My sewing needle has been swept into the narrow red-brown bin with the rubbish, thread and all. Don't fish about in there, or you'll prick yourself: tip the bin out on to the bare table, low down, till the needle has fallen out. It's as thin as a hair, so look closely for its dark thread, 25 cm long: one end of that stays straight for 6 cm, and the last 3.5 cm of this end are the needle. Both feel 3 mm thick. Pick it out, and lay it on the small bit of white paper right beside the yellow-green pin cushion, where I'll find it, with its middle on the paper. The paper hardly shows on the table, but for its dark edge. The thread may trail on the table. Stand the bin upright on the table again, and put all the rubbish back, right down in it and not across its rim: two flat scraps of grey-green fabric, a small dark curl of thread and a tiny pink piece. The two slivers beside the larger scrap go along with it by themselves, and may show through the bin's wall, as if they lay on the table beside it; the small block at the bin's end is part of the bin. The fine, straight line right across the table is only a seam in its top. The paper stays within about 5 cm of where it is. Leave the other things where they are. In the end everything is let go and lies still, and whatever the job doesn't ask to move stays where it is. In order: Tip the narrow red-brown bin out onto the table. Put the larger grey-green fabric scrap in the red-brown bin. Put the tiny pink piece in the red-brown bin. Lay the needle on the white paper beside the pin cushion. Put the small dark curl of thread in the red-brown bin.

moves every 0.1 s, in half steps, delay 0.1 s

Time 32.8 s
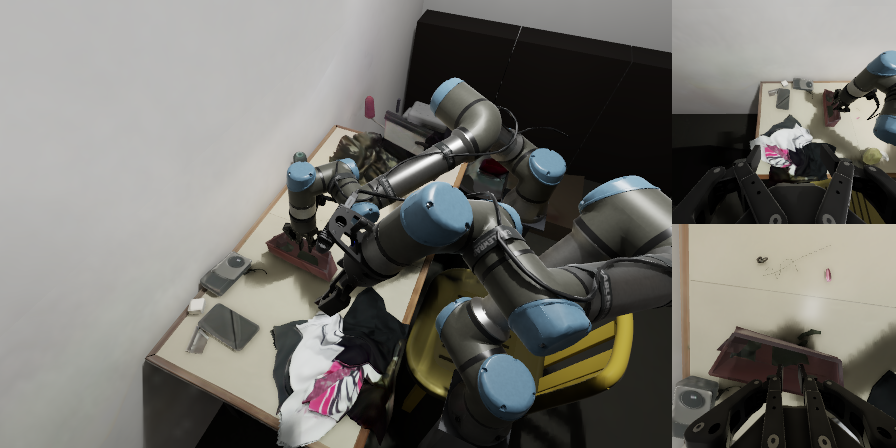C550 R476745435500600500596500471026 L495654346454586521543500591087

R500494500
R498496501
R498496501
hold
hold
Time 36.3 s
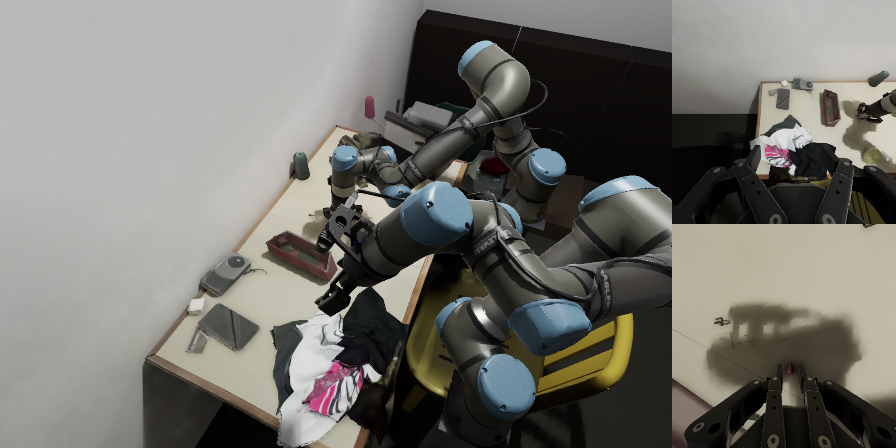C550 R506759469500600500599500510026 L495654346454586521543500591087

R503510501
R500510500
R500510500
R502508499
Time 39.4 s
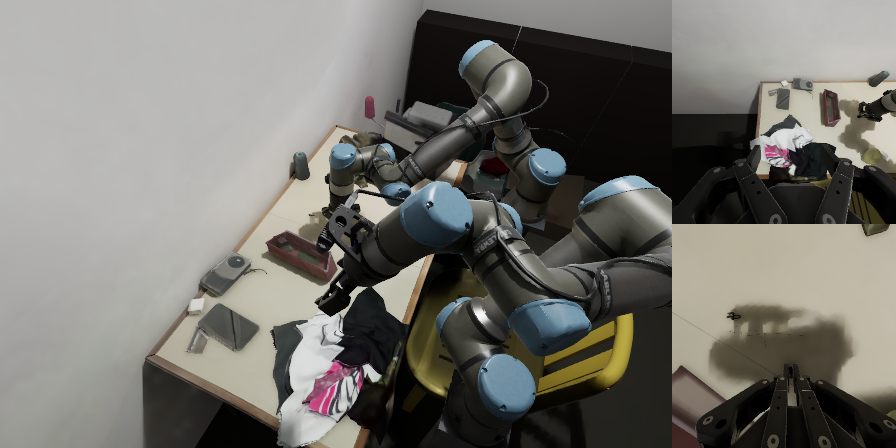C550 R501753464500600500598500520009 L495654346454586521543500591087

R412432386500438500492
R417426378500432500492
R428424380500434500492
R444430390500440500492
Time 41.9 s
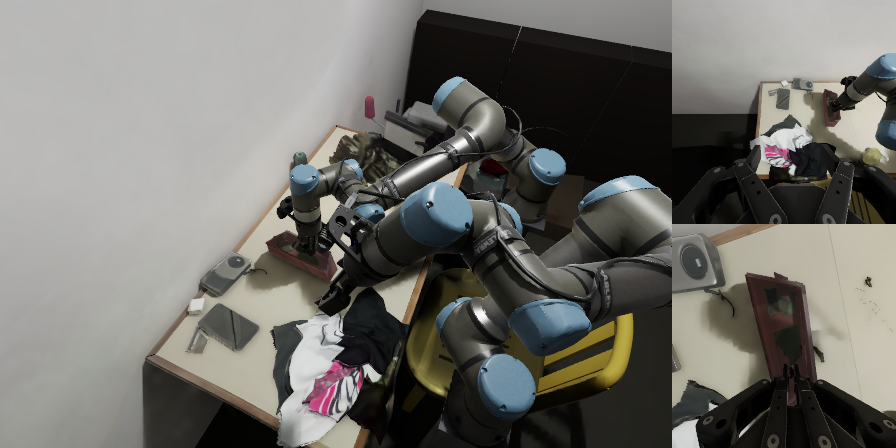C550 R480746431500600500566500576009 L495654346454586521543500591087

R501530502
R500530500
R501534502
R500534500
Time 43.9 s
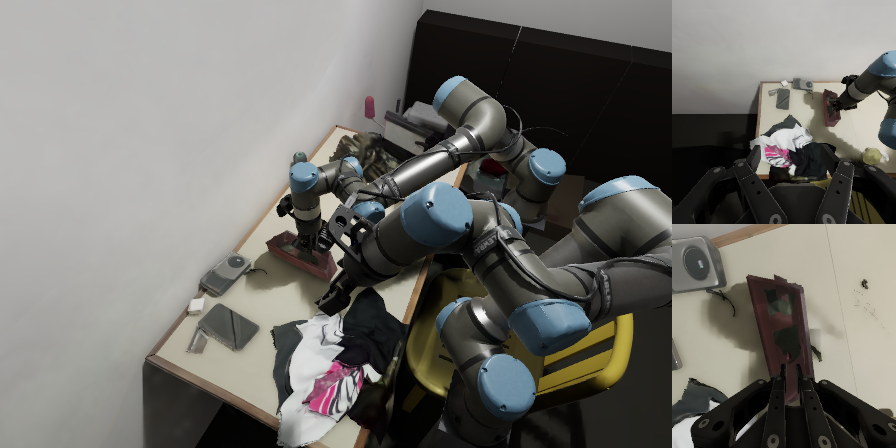C550 R480741431501600500565499576016 L495654346454586521543500591087

R499462498
R499462498
R500466500
R500478500
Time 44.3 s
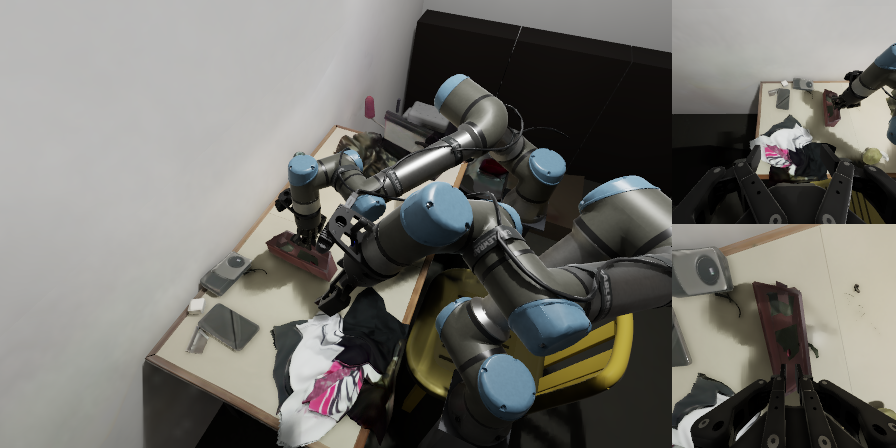C550 R480736431501600500565499576016 L495654346454586521543500591087

R500488500
R500496500
R500496500
hold
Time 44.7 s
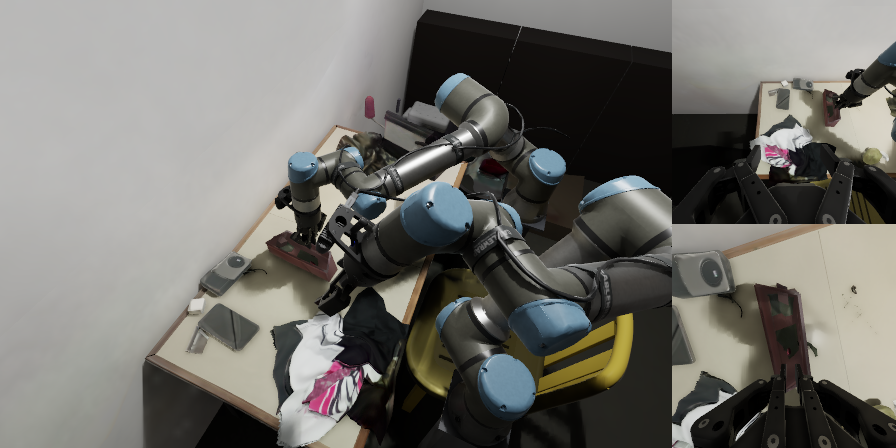C550 R480734431501600500565499576016 L495654346454586521543500591087

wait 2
R501502504
R504510519500492500500
R509522542500484500500
R517532564500472500500
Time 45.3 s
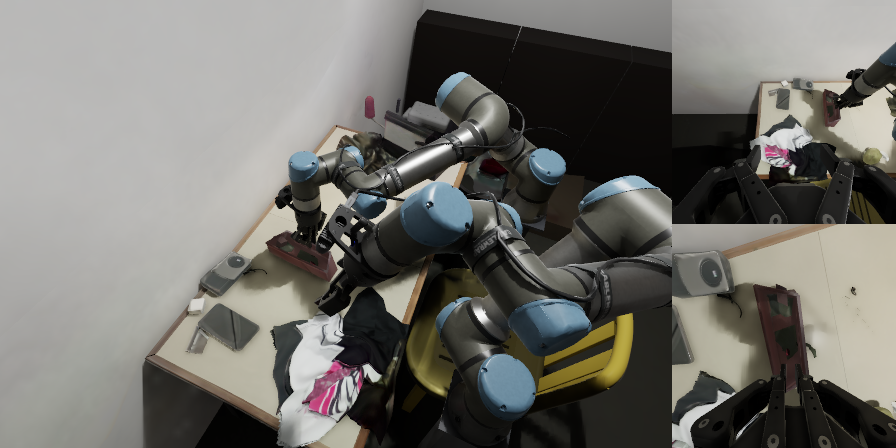C550 R481736434501600500561499579016 L495654346454586521543500591087

R524540581501466502500
R531546595501460502500
R541552606500458500500
R548554610500454500500
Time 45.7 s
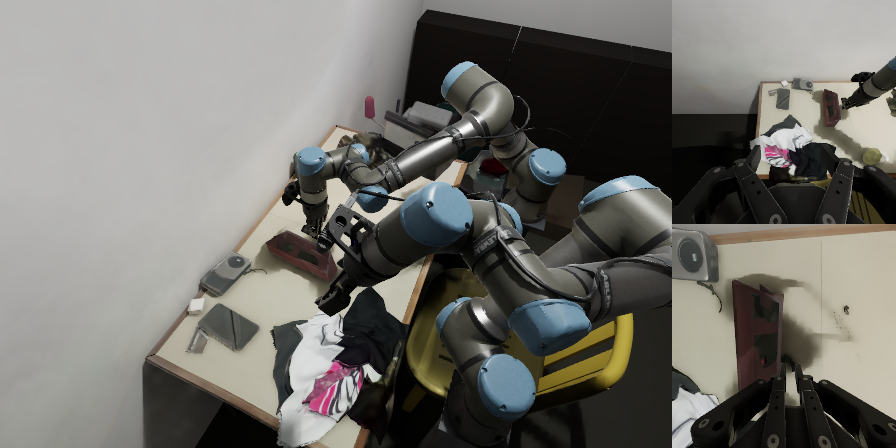C550 R486744451500600501541499591016 L495654346454586521543500591087

R557554609500454500500
R562550605500454500500
R565546599500458500500
R561540586500462500500
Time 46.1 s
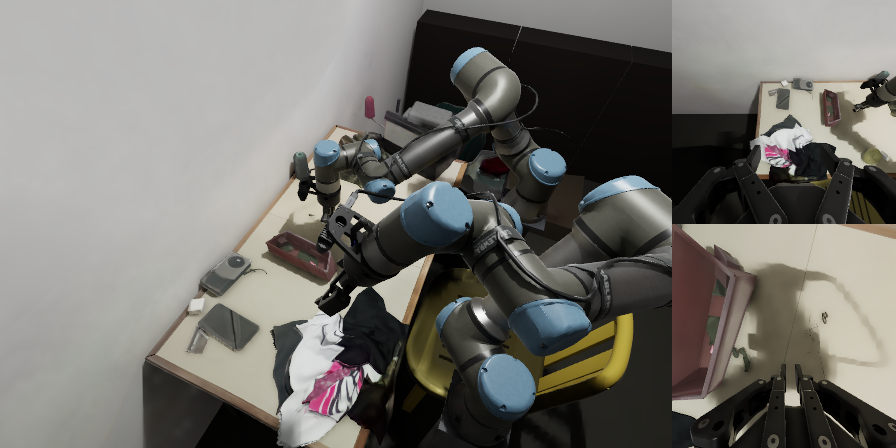C550 R497753470500600500513500599016 L495654346454586521543500591087

R556536571500468500500
R544526554500476500500
R528516534500484500500
R513506515500494500500
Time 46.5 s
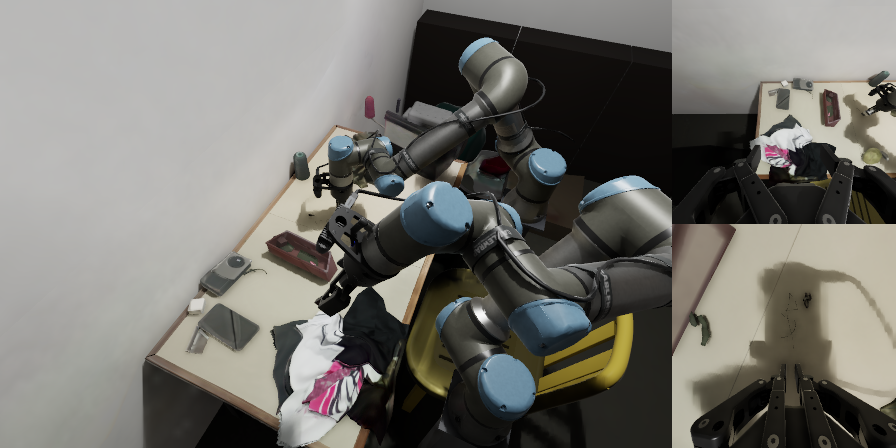C550 R505758480500600500498500600016 L495654346454586521543500591087

R502504503
R500502500
hold
hold
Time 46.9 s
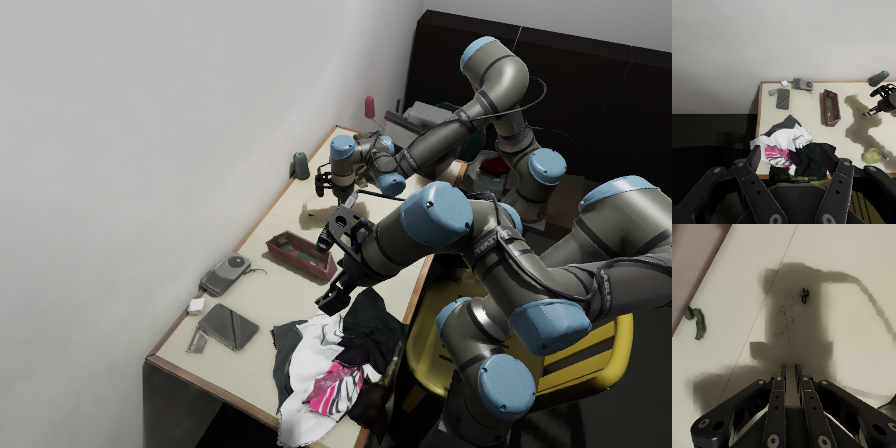C550 R506758481500600500496500600016 L495654346454586521543500591087

R500504500
R500506500
R500508500
R501508502
R503508501
R502508499
R502508499
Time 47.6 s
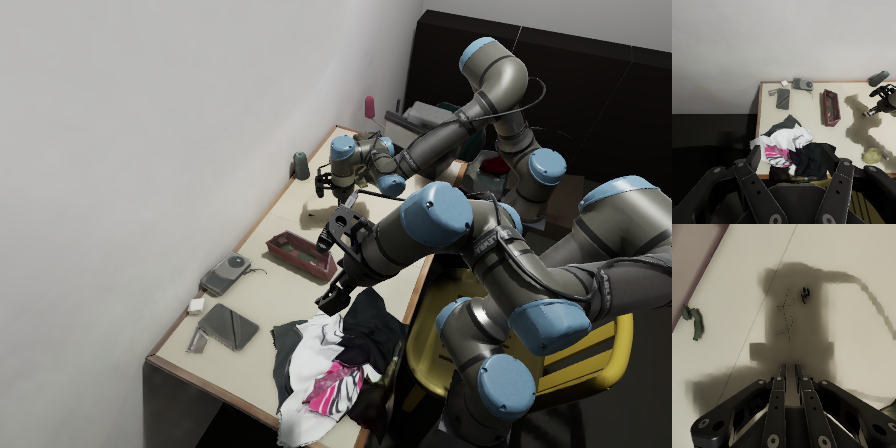C550 R506759481500600500496500600016 L495654346454586521543500591087

R500508500
R500508500
R502508499
R502508499
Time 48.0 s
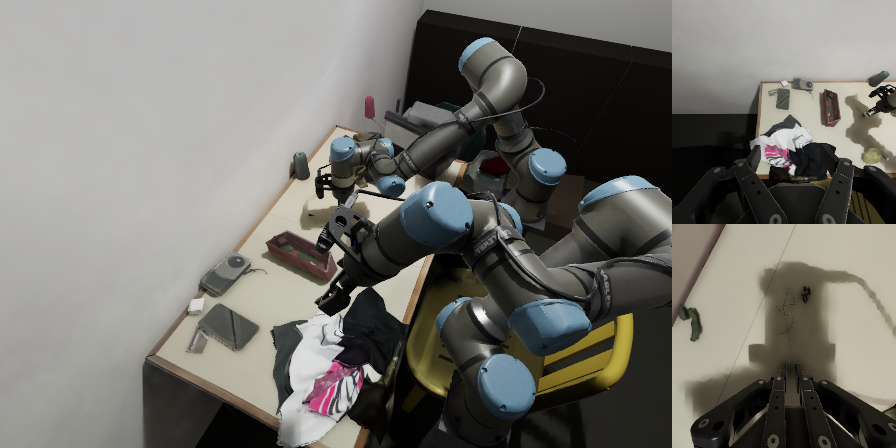C550 R506760481500600500496500600016 L495654346454586521543500591087

R502508499
R502506499
R502504499
hold
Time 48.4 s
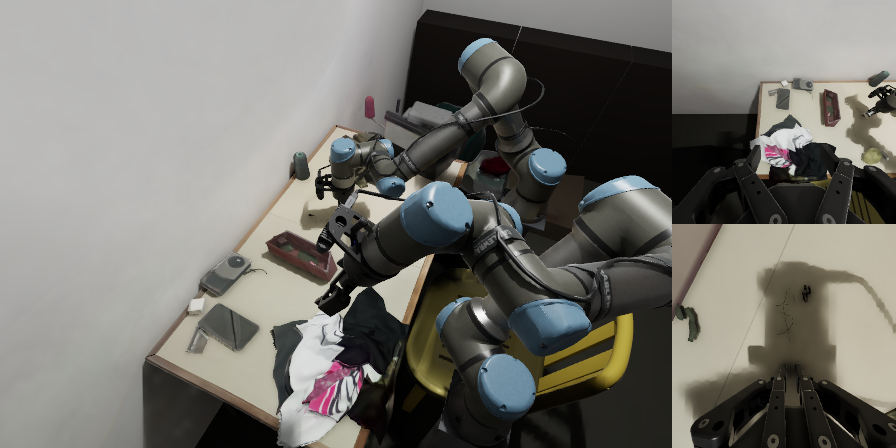C550 R506761481500600500496500600016 L495654346454586521543500591087

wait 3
R500502500
hold
hold
R500502500500500500484
R497500499500500500484
R497500499500500500486
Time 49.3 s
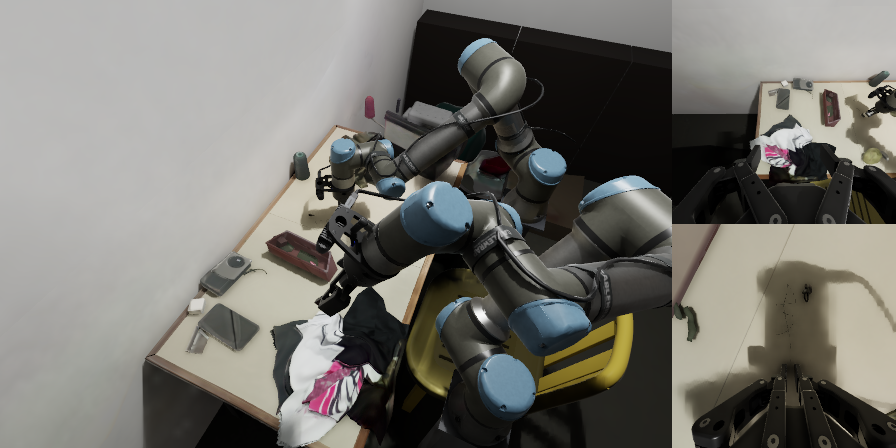C550 R506761481500600500496500600002 L495654346454586521543500591087

R500500500
hold
hold
R500488500
R502476499
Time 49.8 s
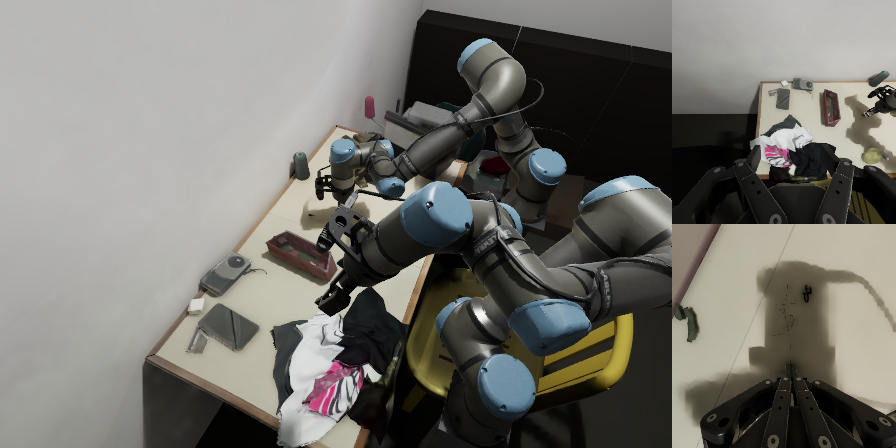C550 R506761481500600500496500600002 L495654346454586521543500591087

R500468500
R499478498
R497488499
R500496500
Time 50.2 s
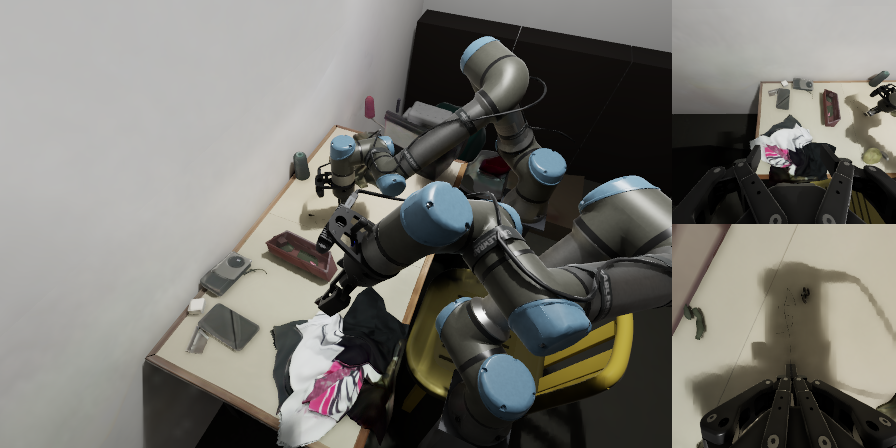C550 R506758481500600500496500600002 L495654346454586521543500591087

R500496500
R500496500
R498496501
hold
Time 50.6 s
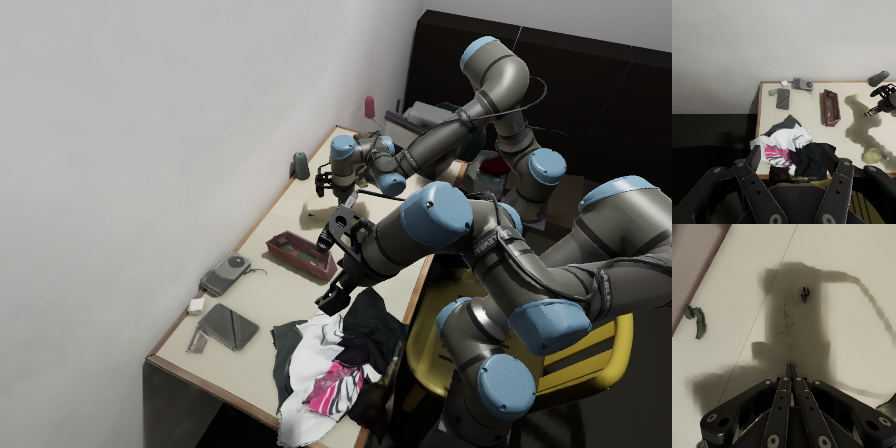C550 R506758481500600500496500600002 L495654346454586521543500591087

hold
hold
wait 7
R512494492
R544480472
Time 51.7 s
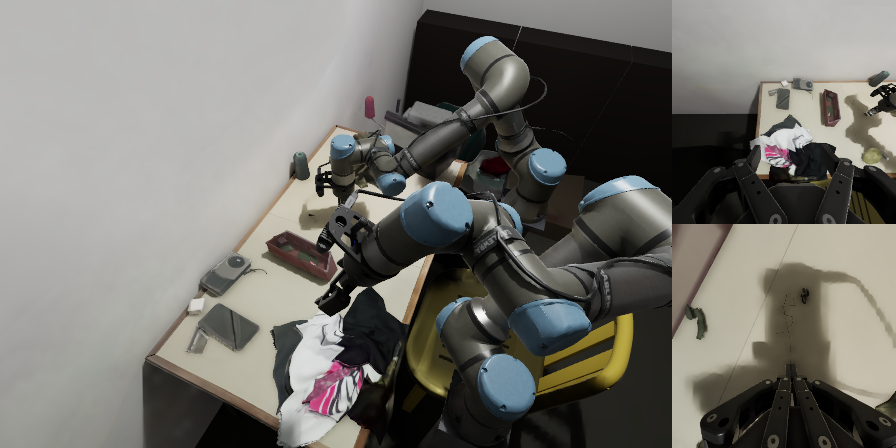C550 R506757481500600500496500600002 L495654346454586521543500591087

R592464450
R635452432
R668452431
R687458440
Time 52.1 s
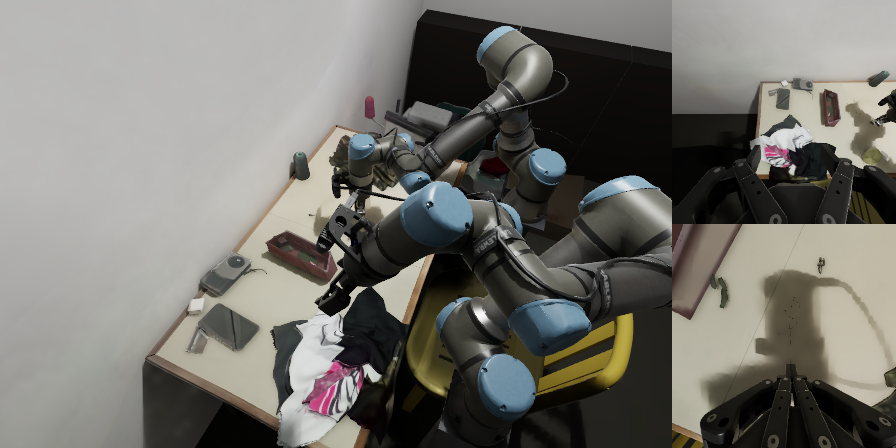C550 R523751472500600500496500600002 L495654346454586521543500591087

R689472458
R672484475
R639496487
R589500495
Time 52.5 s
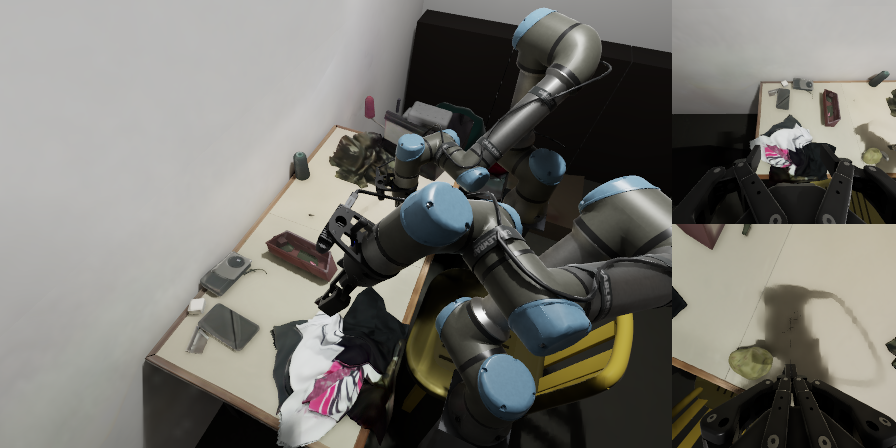C550 R559745465500600500496500600002 L495654346454586521543500591087

R541502496
R511502498
hold
hold
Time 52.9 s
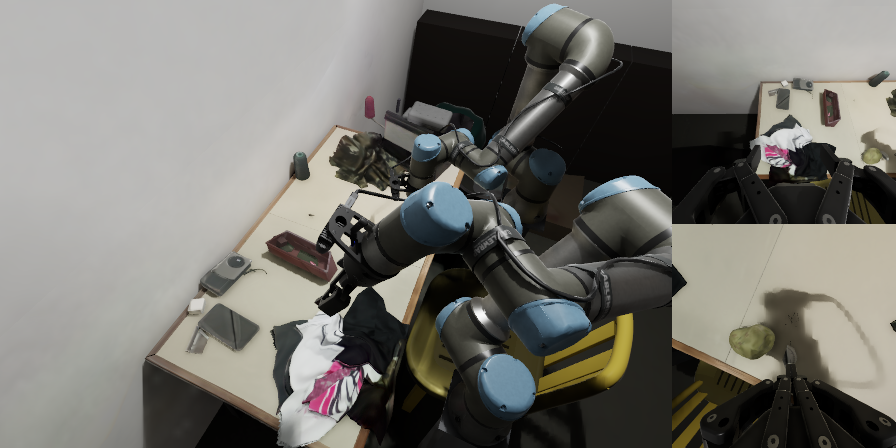C550 R564745465500600500496500600002 L495654346454586521543500591087

hold
hold
R500524500
R500568500
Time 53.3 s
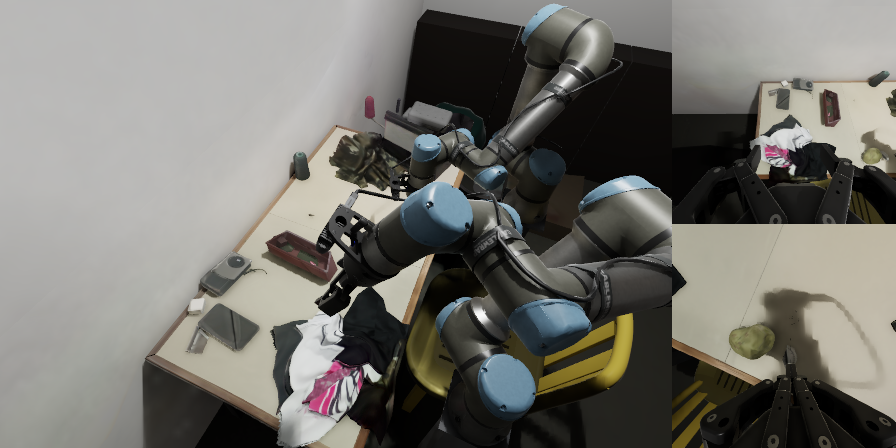C550 R564746465500600500496500600002 L495654346454586521543500591087

R501586502
R503556501
R500516500
hold
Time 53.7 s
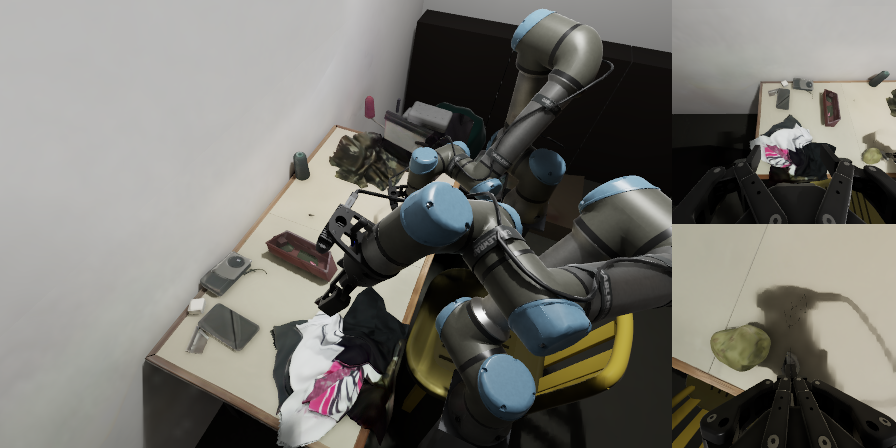C550 R564757465500600500496500600002 L495654346454586521543500591087

hold
hold
hold
hold
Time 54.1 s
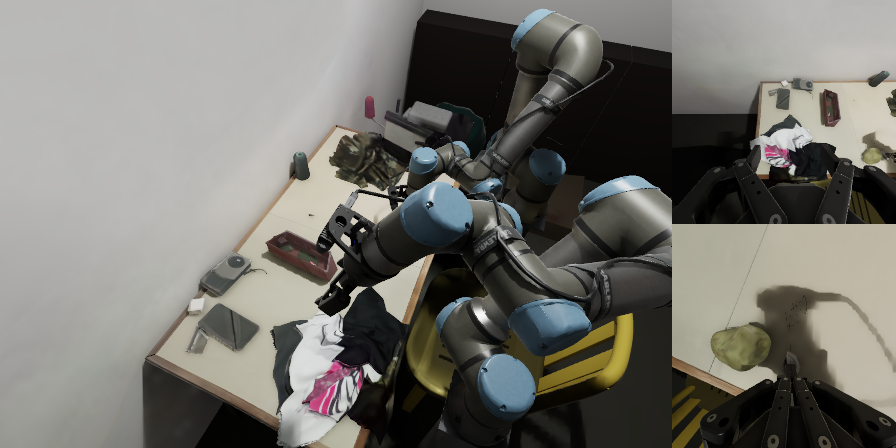C550 R564757465500600500496500600002 L495654346454586521543500591087

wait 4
R501506502
R502512503
R502516503
R502514503
R501512502
R501508502
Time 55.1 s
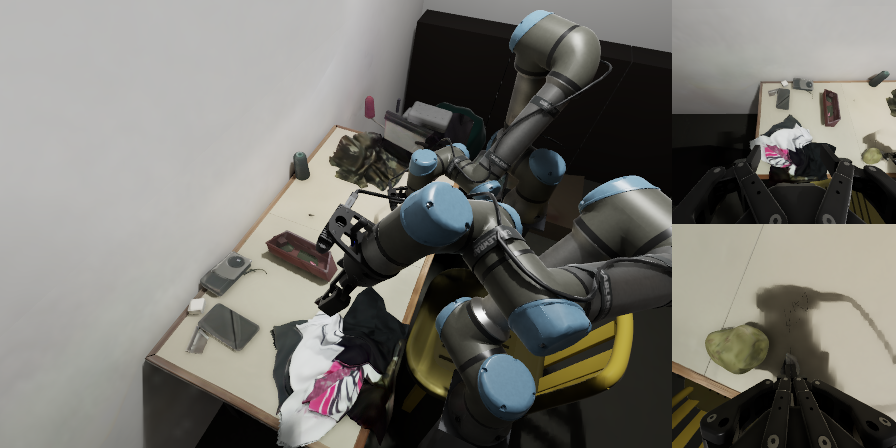C550 R564759465500600500496500600002 L495654346454586521543500591087

R501504502
hold
hold
R500500500500500500523
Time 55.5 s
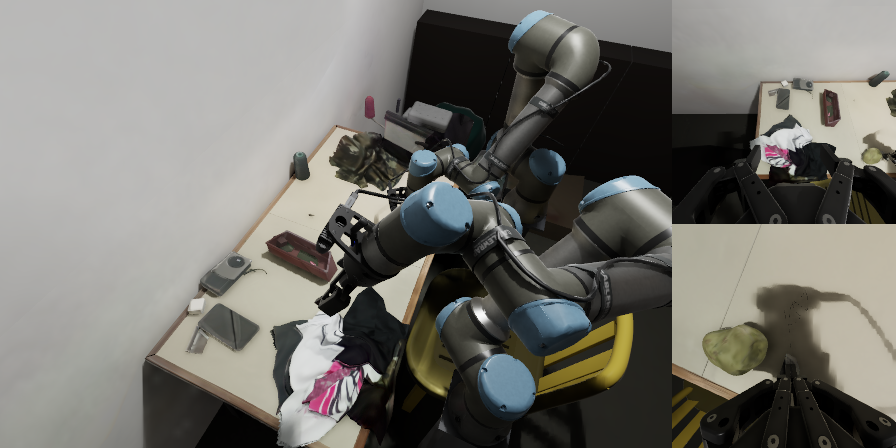C550 R564760465500600500496500600002 L495654346454586521543500591087

R500498500500500500523
R500496500500500500521
R500494500500500500508
R499482498
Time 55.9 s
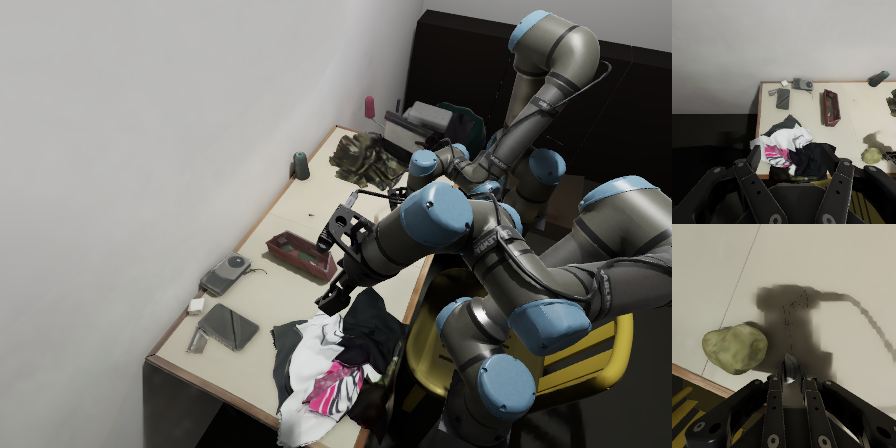C550 R564760465500600500496500600024 L495654346454586521543500591087

R499472498
R499464498
R499476498
R499488498
